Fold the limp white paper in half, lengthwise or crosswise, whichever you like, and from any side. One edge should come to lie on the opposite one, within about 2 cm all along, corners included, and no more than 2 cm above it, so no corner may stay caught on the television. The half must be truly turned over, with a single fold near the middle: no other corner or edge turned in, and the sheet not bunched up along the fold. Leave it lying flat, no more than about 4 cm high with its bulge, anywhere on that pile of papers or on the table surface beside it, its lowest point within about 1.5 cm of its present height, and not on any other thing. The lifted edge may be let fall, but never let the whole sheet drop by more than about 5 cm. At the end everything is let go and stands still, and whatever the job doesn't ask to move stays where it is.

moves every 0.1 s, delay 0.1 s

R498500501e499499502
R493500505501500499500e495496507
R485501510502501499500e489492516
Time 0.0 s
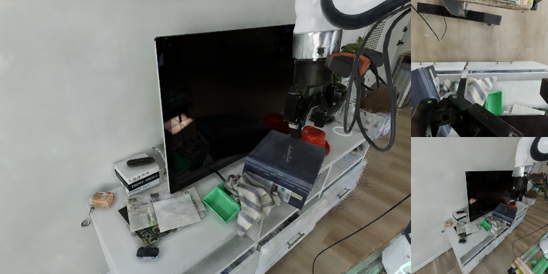C532 R562575370510598484419499441087e643486304

R474501518503502498500e480488526
R462502525504503497500e471484538
R450505531505503496500e460482550
R439510535505504496500e450482560
R429517537505504496500e441486568
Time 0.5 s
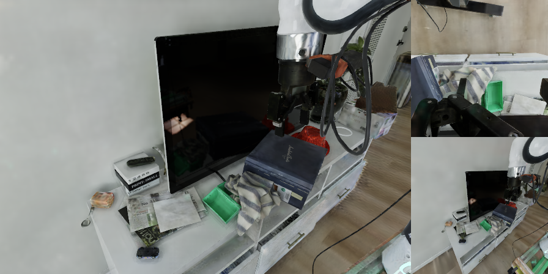C532 R552577376510599489418502442087e637483312

R420525538505505497500e432492573
R411534538505505498500e425500576
R405544535505506498500e418510577
R401554532504506499500e414521576
R398564527504507500500e411532573
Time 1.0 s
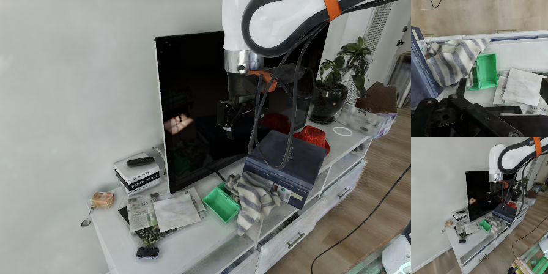C532 R525588387511599497416507446087e616481334

R399573523503507501500e411543568
R401580517503508502500e413553562
R405586509502508503500e417562554
R411589503502508504500e423568546
R419590497501508504500e430573537
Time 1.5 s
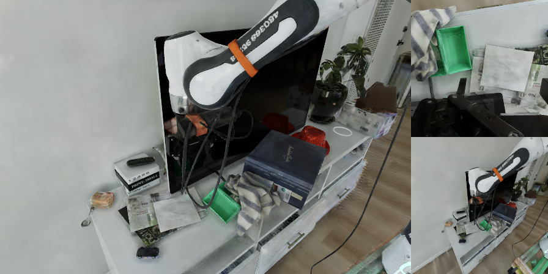C532 R492616391508600500412507453087e588495355

R428589493501508504500e437574529
R436585491501508504500e446574522
R445578490501508504500e454570516
R454569490500508504500e463564511
R462557491500507504500e471555507
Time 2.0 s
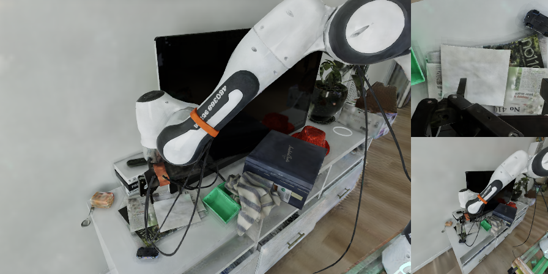C532 R471649385504600500409503459087e567518365

R470543495501505503500e479544505
R477528499501504502500e486532503
R482513502502503502500e492520501
R486503504502503502500
R489498505502502501500
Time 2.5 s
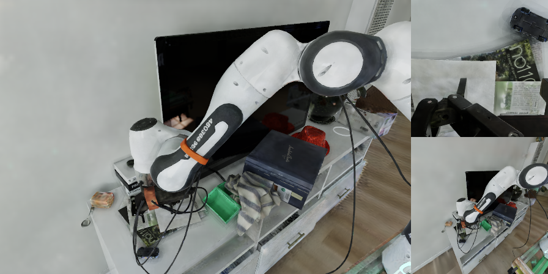C532 R465664382501600499407501463087e561532366

R492497504
R493498504
R495499503
R496499503
R498500502
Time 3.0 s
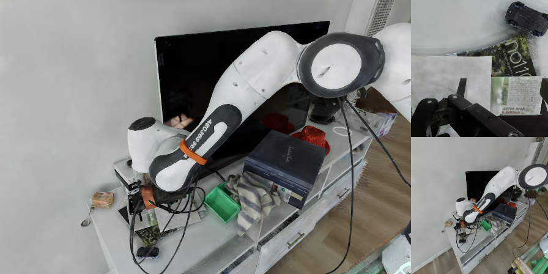C532 R463663383500600500407500464087e560533366

hold
hold
hold
hold
hold
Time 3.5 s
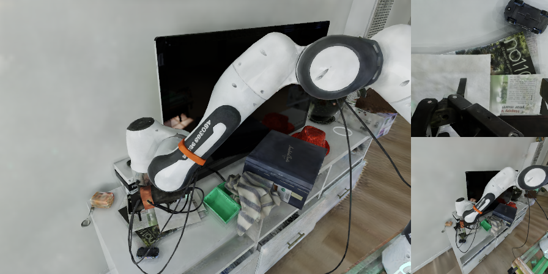C532 R462664383500600500406500465087e560533366

hold
hold
R502507508500500500460
R503515517500499500460
R503515517500499500460
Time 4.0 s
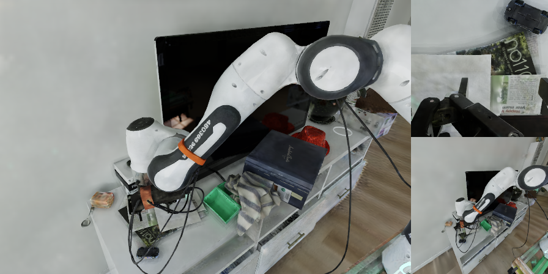C532 R463664384501600500406501465079e560534367

R503520518500499501460
R501522516499498501464
R500522514499497502474
R498520513499496502485
R497518512500496502495
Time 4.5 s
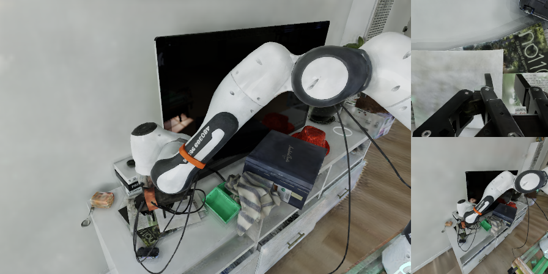C532 R465671388503600500406502466030e559538369

R496514511500496503500
R496512510500497503500
R495509509500497503500
R495510507500497503500
R495510506500497503500
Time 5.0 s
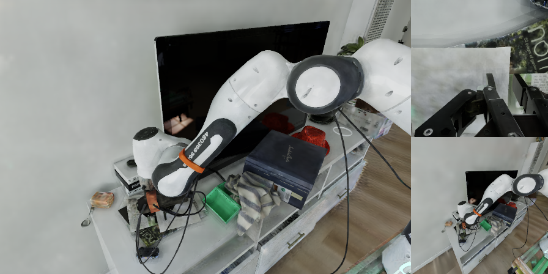C532 R465675390503600500406503466028e558542370

R496511505500497503500
R496508505500496503472
R496506505500496503472
R496503505500497503475
R496502505500497503485
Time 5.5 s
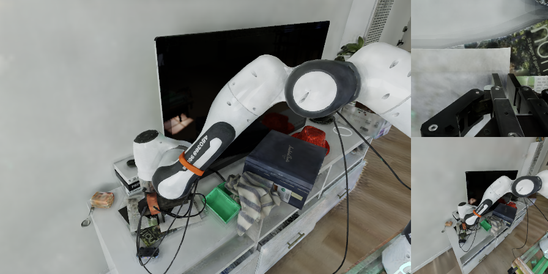C532 R465678390503600500406503466012e558545370

R496502505500497503491
R496502505500497503491
R497502504500497502491
R499502502
hold
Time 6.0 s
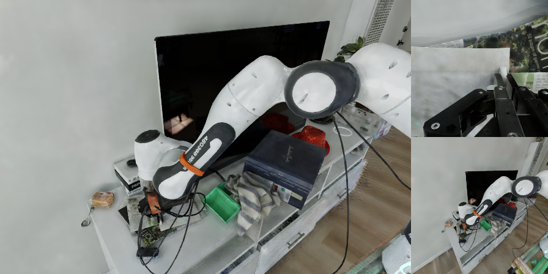C532 R464678392501600500407501463009e558545370

hold
hold
hold
hold
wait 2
R500485493
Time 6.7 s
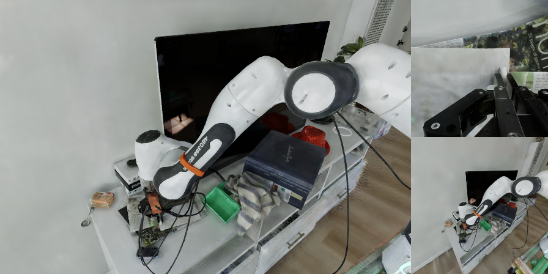C532 R464678392501600500407501463009e558545370

R501471487
R506457485499500503491
R515447485498500505491
R530447492496501507491
R543451499495501509491
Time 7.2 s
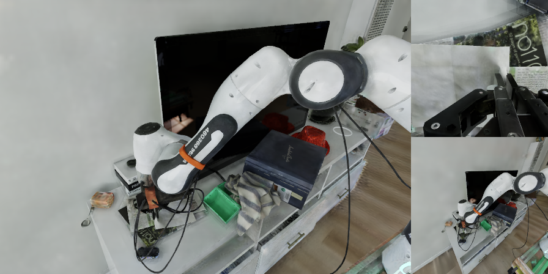C532 R461667389494600498407494463009e562537371

R555463505495500510491
R563473507494499511491
R553483501496499508491
R553491499495499509491
R551496498495499511491
